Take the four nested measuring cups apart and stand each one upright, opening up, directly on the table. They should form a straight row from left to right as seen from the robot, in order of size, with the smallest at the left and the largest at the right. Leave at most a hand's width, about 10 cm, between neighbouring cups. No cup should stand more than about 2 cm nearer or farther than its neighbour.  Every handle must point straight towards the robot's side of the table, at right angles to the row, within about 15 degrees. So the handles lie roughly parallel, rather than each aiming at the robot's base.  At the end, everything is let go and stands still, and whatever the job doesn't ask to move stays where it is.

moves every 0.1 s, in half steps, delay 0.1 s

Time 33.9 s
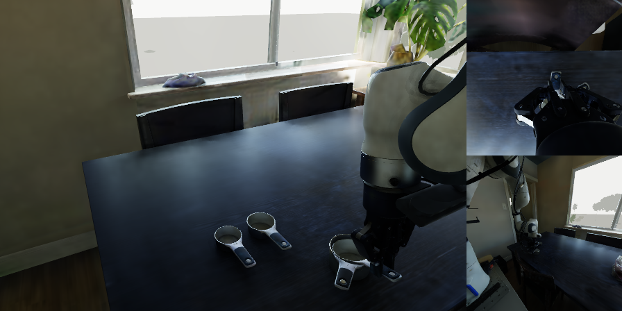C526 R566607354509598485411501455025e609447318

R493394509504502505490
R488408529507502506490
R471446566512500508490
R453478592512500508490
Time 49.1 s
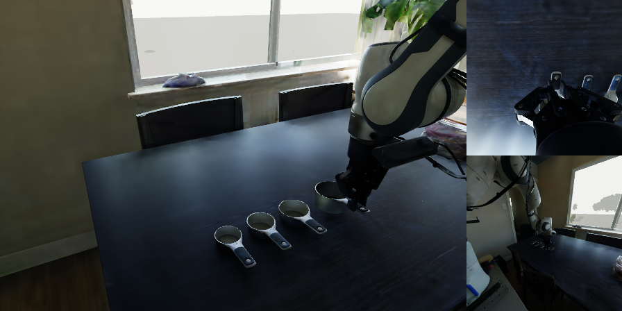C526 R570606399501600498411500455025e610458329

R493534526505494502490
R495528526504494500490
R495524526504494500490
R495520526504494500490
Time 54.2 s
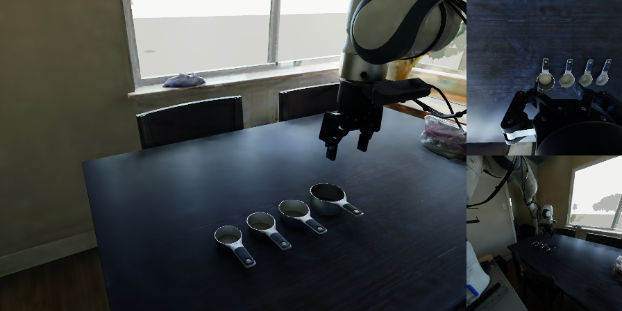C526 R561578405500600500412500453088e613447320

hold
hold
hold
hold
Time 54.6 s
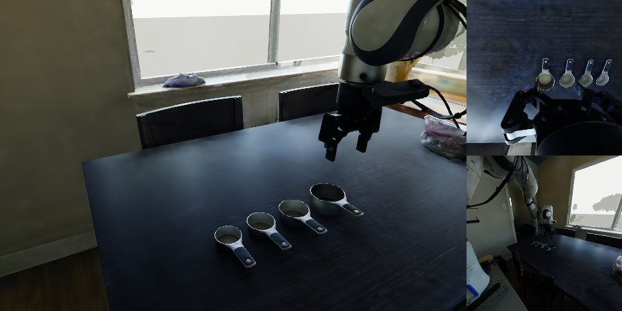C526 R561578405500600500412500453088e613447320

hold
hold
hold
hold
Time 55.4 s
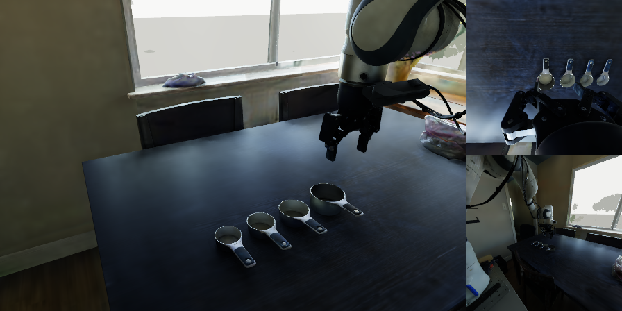C526 R562578406500600500412500453088e613447320

hold
hold
hold
hold
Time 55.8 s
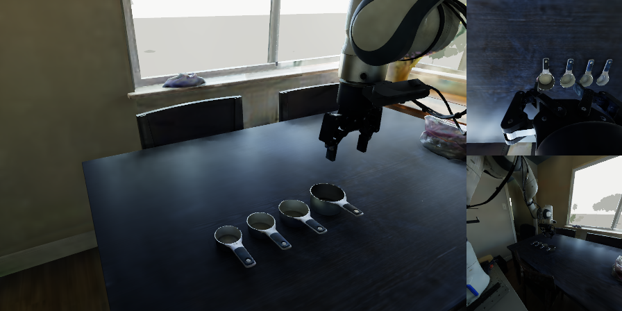C526 R562578406500600500412500453088e613447320

done
